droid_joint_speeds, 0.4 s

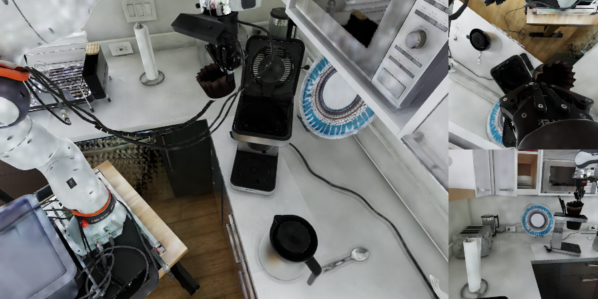R joints -5 -13 -13 -94 -10 87 -21, 455 -200 457, 3 -13 -99, -5 99 -13, 1. Camera 39 -602 873, 43 44 -79, 71 -70 0

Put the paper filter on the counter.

[0.03, -0.17, 0.13, -0.23, 0.07, 0.02, 0.49, 1.00]
